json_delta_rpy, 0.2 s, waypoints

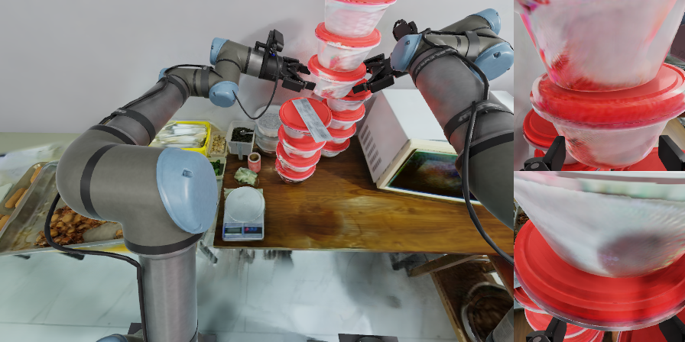R 721 -273 400, 11 85 -52, 99 -13 0, 88. L 727 -151 410, 1 -96 -26, -100 -1 -1, 88. Camera 80 -4 767, 60 4 -80, 4 -100 -2

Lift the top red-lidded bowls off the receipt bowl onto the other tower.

{"right": {"position": {"x": 11.9, "y": -10.4, "z": 2.9}, "rotation": {"roll": 0.2, "pitch": -0.1, "yaw": 0.2}}, "left": {"position": {"x": 10.1, "y": -14.5, "z": 1.9}, "rotation": {"roll": -0.4, "pitch": 0.0, "yaw": -0.1}}}
